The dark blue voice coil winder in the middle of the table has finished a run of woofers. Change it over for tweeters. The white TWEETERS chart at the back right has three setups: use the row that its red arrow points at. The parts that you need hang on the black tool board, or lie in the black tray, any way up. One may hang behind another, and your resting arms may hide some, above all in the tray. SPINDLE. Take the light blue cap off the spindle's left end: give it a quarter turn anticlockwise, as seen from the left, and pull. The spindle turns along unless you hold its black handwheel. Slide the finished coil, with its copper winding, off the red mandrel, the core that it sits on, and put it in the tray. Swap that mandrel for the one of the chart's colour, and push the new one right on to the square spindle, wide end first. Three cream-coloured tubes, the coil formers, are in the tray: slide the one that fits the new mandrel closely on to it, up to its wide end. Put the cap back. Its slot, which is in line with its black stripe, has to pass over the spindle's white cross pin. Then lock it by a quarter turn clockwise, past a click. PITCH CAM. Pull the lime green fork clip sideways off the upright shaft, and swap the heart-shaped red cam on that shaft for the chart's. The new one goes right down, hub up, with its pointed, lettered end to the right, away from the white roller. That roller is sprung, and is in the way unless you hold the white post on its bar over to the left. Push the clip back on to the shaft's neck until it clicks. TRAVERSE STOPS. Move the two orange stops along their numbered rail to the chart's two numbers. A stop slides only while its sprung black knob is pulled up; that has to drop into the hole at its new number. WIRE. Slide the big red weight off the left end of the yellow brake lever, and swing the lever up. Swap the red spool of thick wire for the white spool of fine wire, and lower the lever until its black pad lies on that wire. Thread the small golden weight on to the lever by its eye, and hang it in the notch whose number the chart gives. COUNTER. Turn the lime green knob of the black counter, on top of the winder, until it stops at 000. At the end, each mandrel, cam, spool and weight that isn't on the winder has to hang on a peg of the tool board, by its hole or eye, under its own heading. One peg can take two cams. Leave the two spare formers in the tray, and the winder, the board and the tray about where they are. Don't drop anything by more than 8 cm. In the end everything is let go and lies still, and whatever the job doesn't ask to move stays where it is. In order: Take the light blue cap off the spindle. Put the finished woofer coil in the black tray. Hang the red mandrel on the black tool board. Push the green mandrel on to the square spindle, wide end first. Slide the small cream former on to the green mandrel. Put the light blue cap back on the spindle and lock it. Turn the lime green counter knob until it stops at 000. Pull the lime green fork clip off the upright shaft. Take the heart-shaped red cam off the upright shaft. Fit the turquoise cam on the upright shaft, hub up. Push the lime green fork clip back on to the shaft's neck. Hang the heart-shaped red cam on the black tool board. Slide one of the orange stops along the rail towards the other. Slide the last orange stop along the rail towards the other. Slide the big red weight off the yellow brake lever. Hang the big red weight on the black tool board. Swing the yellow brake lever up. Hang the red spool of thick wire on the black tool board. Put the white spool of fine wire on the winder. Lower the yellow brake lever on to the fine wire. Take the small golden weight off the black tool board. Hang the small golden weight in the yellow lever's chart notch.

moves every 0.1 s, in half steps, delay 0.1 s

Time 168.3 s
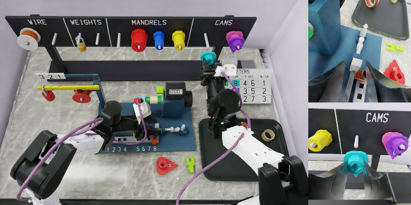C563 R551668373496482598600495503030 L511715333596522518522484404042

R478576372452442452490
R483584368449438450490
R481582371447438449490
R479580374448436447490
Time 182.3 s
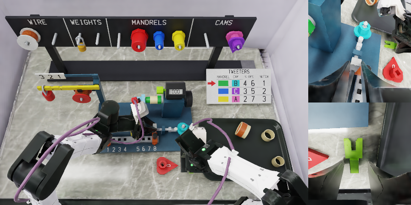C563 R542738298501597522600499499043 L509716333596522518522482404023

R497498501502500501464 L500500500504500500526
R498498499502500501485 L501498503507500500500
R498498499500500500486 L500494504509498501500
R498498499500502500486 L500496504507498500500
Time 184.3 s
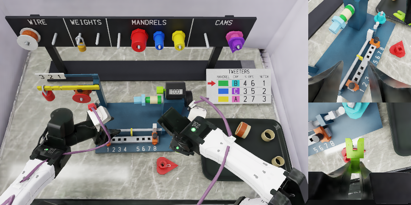C563 R526709312509594534592506461016 L475695326583531547549503413050

R452496545514554500490 L484522495491494506500
R505530529502530489490 L483520496492494505500
R545556522490514482490 L486518496492494505500
R555556511489508481490 L491512499493494503500
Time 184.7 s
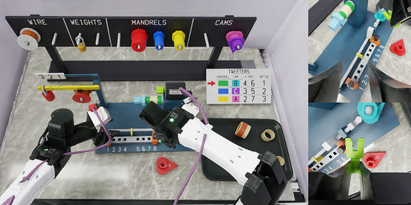C563 R517710319516592536580509441016 L474696326582533547549503413050

R549546505490506482490 L497508501493496500500
R526526500494502487490 L498506499494496501500
R514514500498498492490 L498504499
R513512499498498492490 L497504501
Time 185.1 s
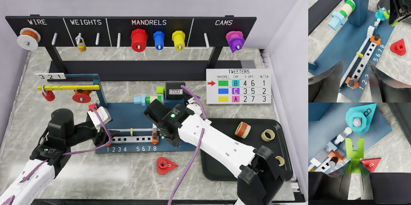C563 R523715321522592531577503437016 L474697326581533548550503413050

R513512499498498492490 L497504501
R512512496498498492490 L497504501
R512512496498498492490 L497504501
R512512496498498492490
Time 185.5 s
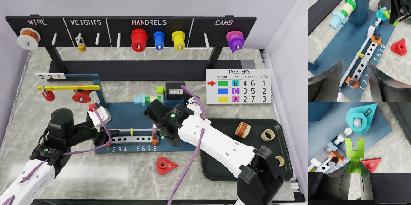C563 R523715321522592531577503437016 L474697326581534548550503414050

R511510498497498493490
R507506497
R504502498
hold
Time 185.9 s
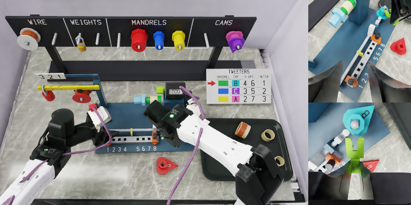C563 R524717321525592531578500437016 L473698326580535548551501414050

L501496503
L501496503
L501496503
L501496503
L501496503
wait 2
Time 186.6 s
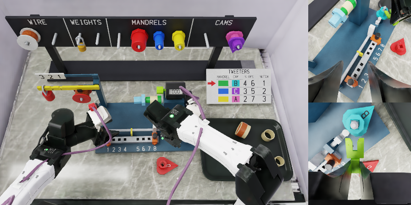C563 R524717321525592531578500437016 L474697326580535548551501414050

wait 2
R502502504499500502490
R503506509498498503490
R506510513497498505490
R505510518497500505490
R502510518497500508490
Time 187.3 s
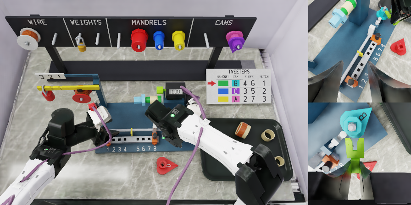C563 R526717321526592530578498438016 L474697326580535548551501414050

R495510516498500506490
R491512511498498506490
R490510508498500506490
R490508508500500507490
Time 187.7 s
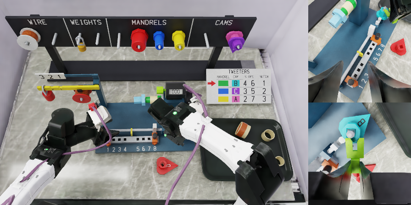C563 R528718323526592529578497438016 L474697326580535548551501414050

R488506507500500507490
R488506507500500507490
R488504507500500507490
R488504507500500507490
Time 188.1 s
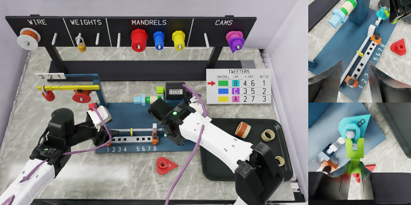C563 R528719323526592529579497438016 L474697326580535548551501414050

R490504505500500507490
R491504503
R494502501
hold
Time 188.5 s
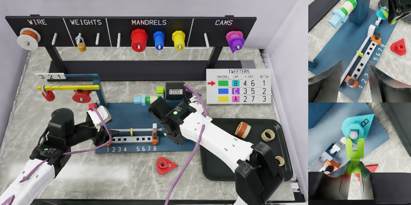C563 R526719323524593529579500438016 L474697326580535548551501414050

hold
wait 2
R505500503
R507500507
R510500511
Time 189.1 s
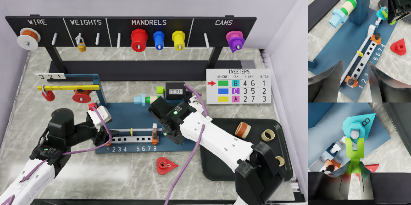C563 R526719324523593529579500438016 L474697326580535548551501414050

R510500514
R509500515
R511500516
R513500520
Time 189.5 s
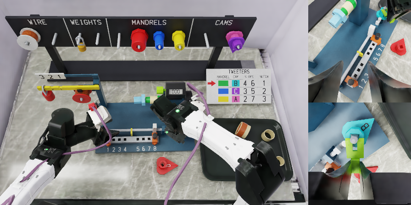C563 R528719325523593529579500438016 L474697326580535548551501414050

R514500523
R517500525
R517500525
R520500525
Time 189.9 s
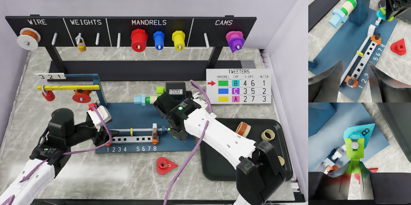C563 R529719327522593529579500439016 L474697326580535548551501414050

R522500529
R521500526
R510500514502502494490
R506500509503504495490
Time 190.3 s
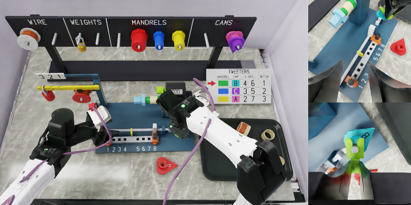C563 R530719328521594528580501439016 L474697326580535548551501414050

R505500508503504495490
R505500508503504495490
R505500508503504495490
R505500508503504495490
R505500508503504495490
R505500508503504495490
R505500508503504495490
R505500508503504495490
R505500508503504495490
R505500508503504495540
R505500508503504495540
R505500508503504495536
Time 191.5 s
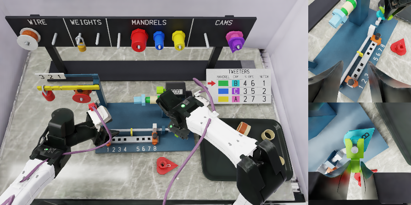C563 R530720328521594528580500439036 L474697326580535548551501414050

R501492506504504498500
R500486504
R498486503
R497490501
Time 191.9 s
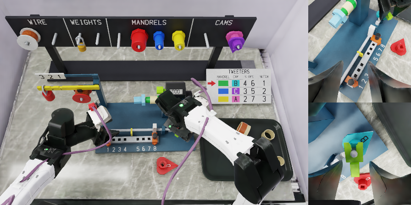C563 R531720329524593528578498438055 L474697326580535548551501414050

R499492497
R500494496
R504482493
R505468492498500499500
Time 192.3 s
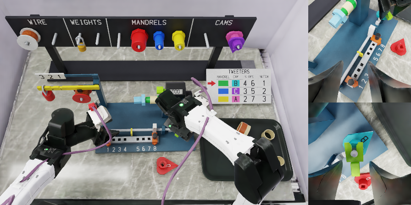C563 R531720329525593528578498438055 L474697326580535548551501414050

R502440489499502502500
R499418490501504506500
R488438464499508509500
R477464435493510510500
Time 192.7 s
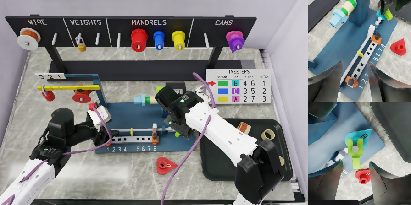C563 R531713329525593528577499436055 L474697326580535548551501414050

R452502397489514514500
R426530371485514519500
R420548355483514520500
R421550354481516521500
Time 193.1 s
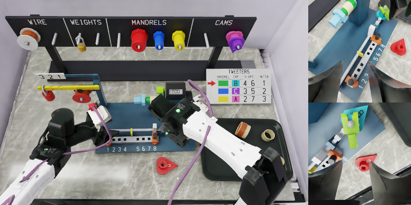C563 R524712317522594526575501433055 L474697326580535548551501414050

R435538387487514520500
R447528416491510518500
R473542464492510512500
R494564494492508505500
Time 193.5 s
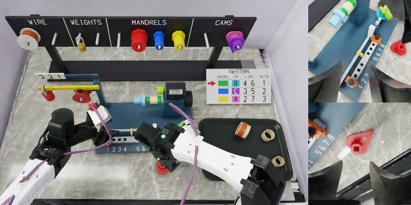C563 R515717301518596520572501431055 L474697326580535548551501414050

R501554498492506502500
R498540492492502502500
R495526490492500502500
R497522486492500502500
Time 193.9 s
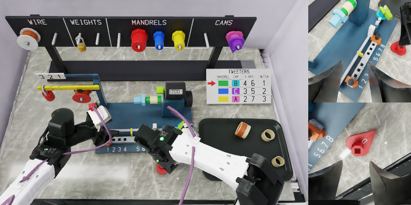C563 R515721302517596520571502429055 L474697326580535548551501414050

R500522486490500501500
R500522486490500501500
R500522486490500501500
R500522486491500499500
R501520487491500499500
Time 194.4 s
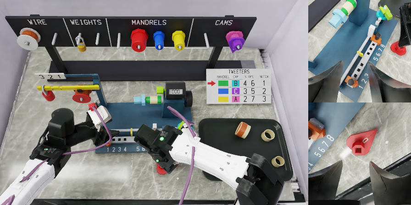C563 R514722301517597519571502429055 L474697326580535548551501414050

R502516489494500498500
R502508494
hold
hold
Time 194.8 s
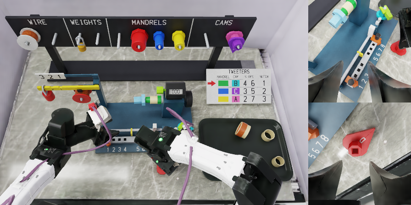C563 R514724300517597516571499429055 L474697326580535548551501414050

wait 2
R497512508502500501506
R495526516504500505506
R496542517504500505505
R501550517
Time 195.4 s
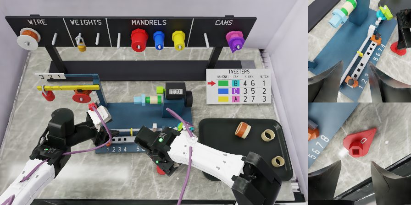C563 R514726300516597516570500429061 L474697326580535548551501414050

R500546514502500501500
R500540512
R500528507500498500500
R504520505
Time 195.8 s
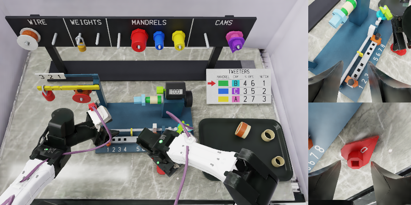C563 R515733301517597516569500428061 L474697326580535548551501414050

R502510504
R502506504
R501502503
hold
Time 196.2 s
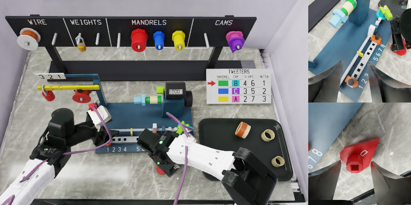C563 R515735301516597516569500428061 L474697326580535548551501414050

hold
hold
hold
R502502501499498497460
R502502501499498497460
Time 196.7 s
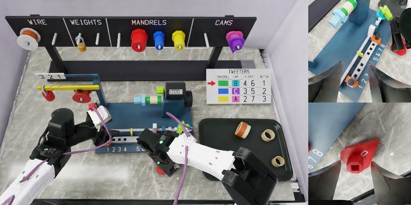C563 R515735302516597516570500428056 L474697326580535548551501414050

R502500501499498497460
R499498502500500500472
R499498502500500500472
R499498502500500500472
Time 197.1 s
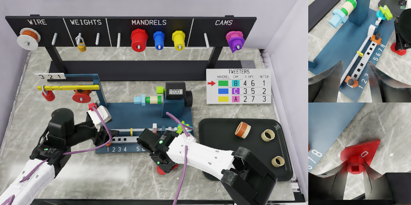C563 R516735302517597516570500429030 L474697326580535548551501414050

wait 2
R503498499499500497490
R505498496
R504460498
R504422500
R505394510508502503490
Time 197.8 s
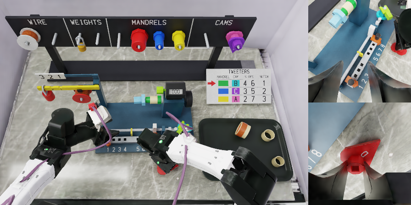C563 R516734301518597515570499429030 L474697326580535548551501414050

R509380520516504505490
R540370538533514515490
R563360557547522523490
R576346573559528531490
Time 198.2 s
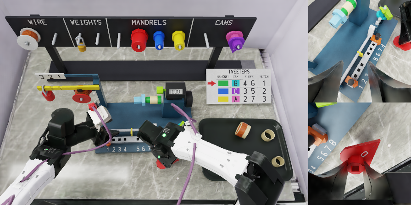C563 R516720305513597521568506427030 L474697326580535548551501414050

R583344578562530533490
R577352580565528532490
R568360587565528532490
R563366598569530533490
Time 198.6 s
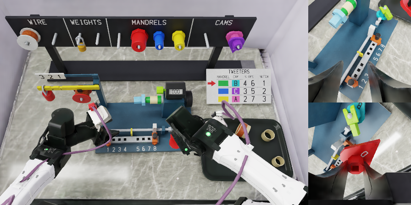C563 R528697317502589546552538423030 L474697326580535548551501414050

R556364605573532535490
R552368615577532536490
R551368621580534535490
R547378630583536534490
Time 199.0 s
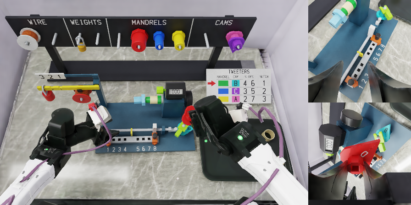C563 R538681331500573569532565431030 L474697326580535548551501414050

R545384636584540535490
R544388638587540535490
R547384637590542537490
R546396635586542537490
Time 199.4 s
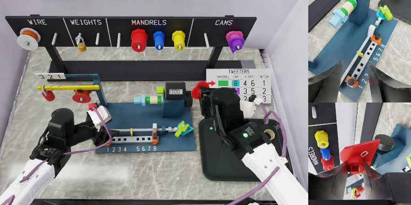C563 R547673349508550586513586450030 L474697326580535548551501414050

R546406627583542534490
R536420599569534530490
R527430572555524526490
R514422559545512522490
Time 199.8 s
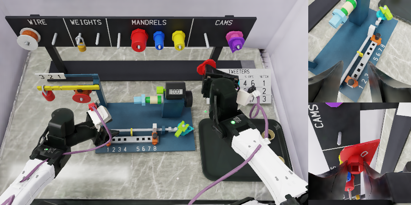C563 R552671367520529594499596471030 L474697326580535548551501414050

R505414558537502519490
R502434544529500514490
R497448527522498510490
R494450506521498509490
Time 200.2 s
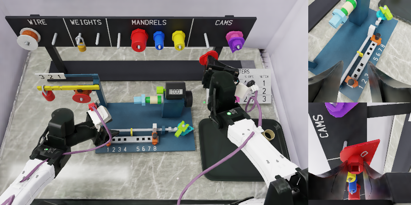C563 R555670375523523594495597477030 L474697326580535548551501414050

R492450502521498509490
R492450502519498507490
R492450502519498507490
R493450500519498507490
R493452500519498507490
R494454501518498509490
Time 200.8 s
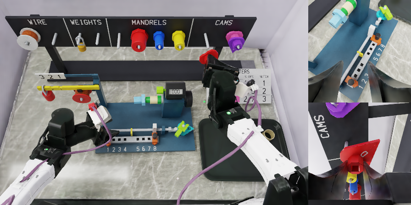C563 R555669376523522595495598478030 L474697326580535548551501414050

R496460500515498507490
R497468498511498505490
R497476498508498505490
R498482496505498503490
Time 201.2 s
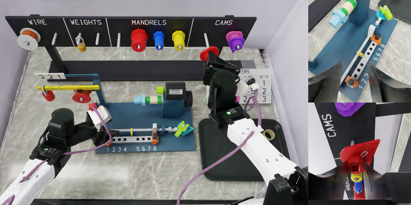C563 R554666376523518596493598484030 L474697326580535548551501414050

R500486496
R500490496
R500492496
R499496497
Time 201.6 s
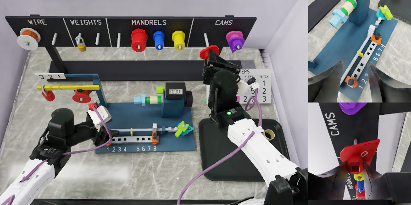C563 R554664376522516596492599485030 L474697326580535548551501414050

hold
R502504501
R502504501
R500504500
R500504500
R500504500
R500504500
hold
